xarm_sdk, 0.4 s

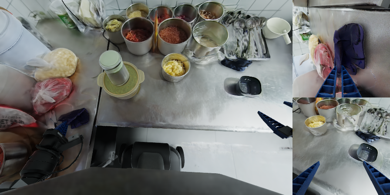R 238 -421 211, 74 29 -61, 38 -93 1, 101. L 160 445 64, 81 16 -56, -55 -11 -83, 9. Camera 140 11 613, 30 6 -95, 5 -100 -4
right.set_servo_cartesian([237.6, -421.1, 211.5, 179.1, -52.3, 22.8])
right.set_gripper_position(850)
left.set_servo_cartesian([159.7, 445.0, 63.7, -124.3, -0.1, -78.8])
left.set_gripper_position(73)

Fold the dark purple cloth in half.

left.set_servo_cartesian([148.0, 442.3, 39.7, -125.4, -0.4, -78.9])
left.set_gripper_position(0)
